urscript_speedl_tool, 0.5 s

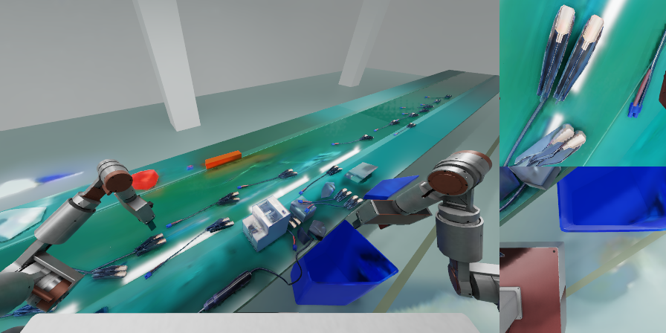R 422 538 336, -1 97 25, 100 1 -1, 84. L -440 639 413, 1 100 0, 85 -1 -53, 77. Base. Camera 804, 0 63 78, 100 0 0

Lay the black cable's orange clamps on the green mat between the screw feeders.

speedl(in_tool([0.000, 0.000, 0.000, 0.00, 0.00, 0.00]), a=5) # right
rq_move(0) # right
speedl(in_tool([-0.018, -0.024, 0.160, 0.01, 0.00, 0.81]), a=5) # left
rq_move(26) # left
set_base([0.000, 0.000, 0.000])
